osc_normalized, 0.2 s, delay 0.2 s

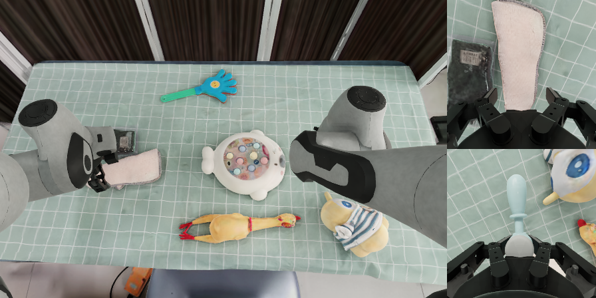R 519 -256 81, -1 0 -100, -92 40 1, 27. L 469 348 72, 0 1 -100, -95 -33 0, 85. Camera 210 -11 854, 40 2 -91, 5 -100 -1

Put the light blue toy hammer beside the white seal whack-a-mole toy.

[0.261, 0.102, 0.021, 0.003, -0.009, -0.150, 1.00, 0.000, 0.000, 0.000, 0.000, 0.000, 0.000, -1.00]
